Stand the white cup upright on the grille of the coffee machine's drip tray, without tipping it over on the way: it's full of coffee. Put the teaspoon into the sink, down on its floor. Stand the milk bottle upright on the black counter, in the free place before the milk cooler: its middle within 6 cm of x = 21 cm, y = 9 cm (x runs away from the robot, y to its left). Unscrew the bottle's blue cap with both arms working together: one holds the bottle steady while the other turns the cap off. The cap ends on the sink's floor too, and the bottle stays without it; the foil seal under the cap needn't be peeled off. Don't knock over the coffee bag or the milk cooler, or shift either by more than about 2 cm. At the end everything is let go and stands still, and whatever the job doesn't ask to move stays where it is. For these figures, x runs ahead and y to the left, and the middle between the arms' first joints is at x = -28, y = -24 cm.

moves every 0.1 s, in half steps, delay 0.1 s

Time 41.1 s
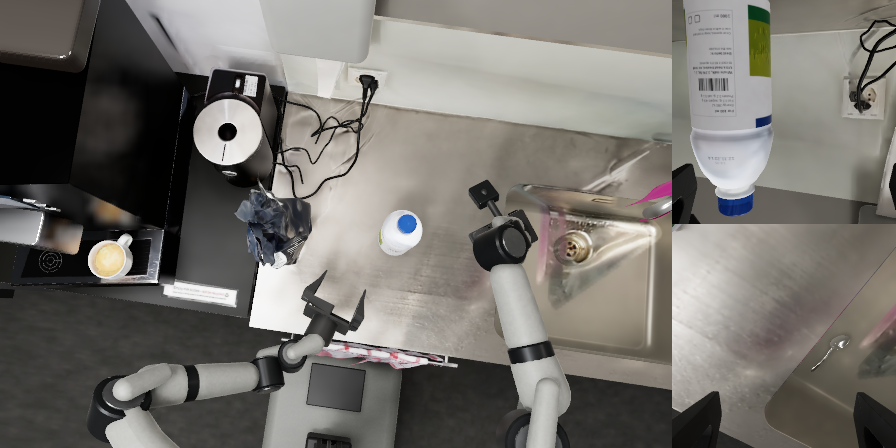C581 R583765287502600508589494545061e573698203 L513789268543532584411499546090e420721214

R441456525496484501500 L563502515509506495500
R434466520496484501500 L550506510507508495500e545516529
R428474517496484501500 L542504510507506495500e542508526
R421484512496484501500 L536498509509506495500
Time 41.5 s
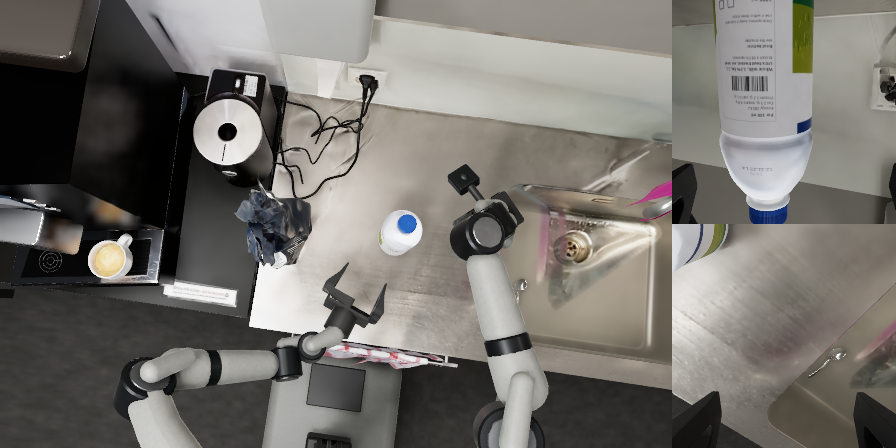C581 R573756292501600507584495554061e563695207 L524790271547525584413499549090e427726220

R418490507496484501500 L529498506507506495500
R418494505496484501500 L515500504
R426494503496486501500 L508500501e520488509
R445496500496490501500 L506496499e522482509
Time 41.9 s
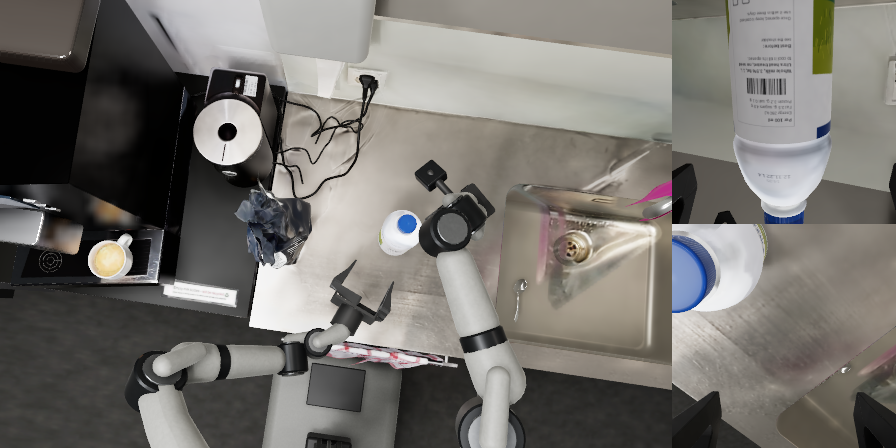C581 R560754294500600506579496562061e557693208 L528790272550522584414499551090e431727222

R456498501496490501500 L506496501
R460498500496490501500 L503494506
R460498500496492501500e468496503 L501496506
R462498500496490501500e468496503 Le515484506
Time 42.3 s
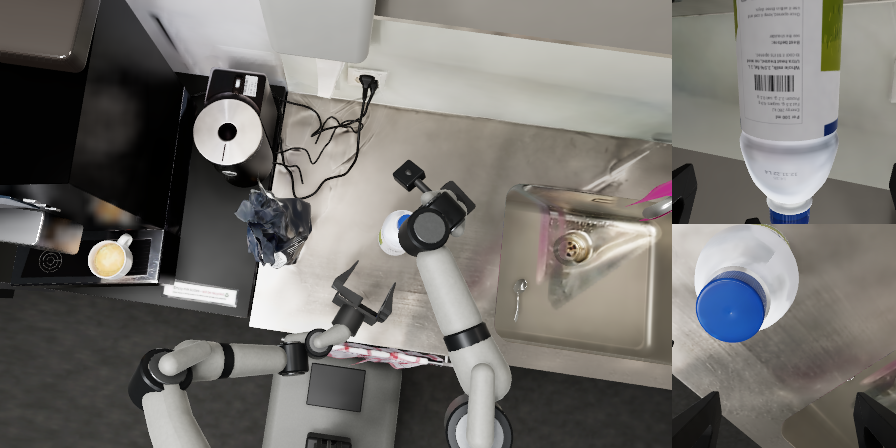C581 R552753294501600504575497566061e553693209 L529790272551522583415499552090e433725223

R464496502498490500500 Le519482507
R469498499498492500500
R473500498496494501500
R479502497496496501500
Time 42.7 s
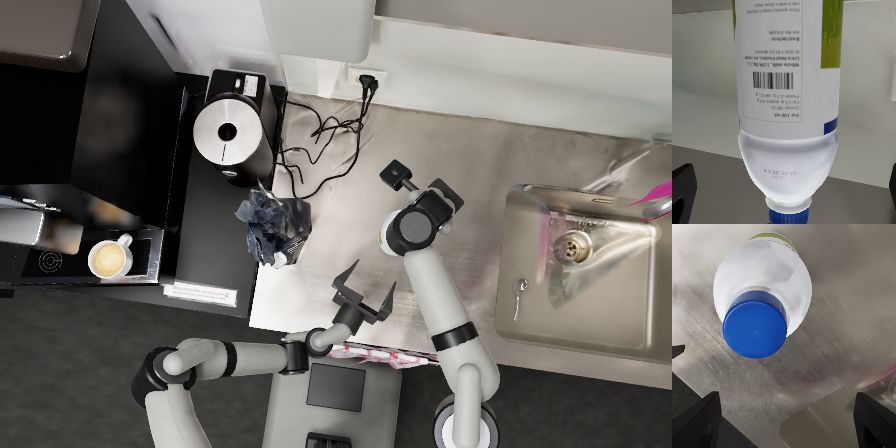C581 R547752295501600503572497570061e549692210 L529790272551521584415499552090e435724223

R480500499498494500500
R480500499498494500500
R480500499496494501500 Le513488504
R481502497496494501500 Le513488504
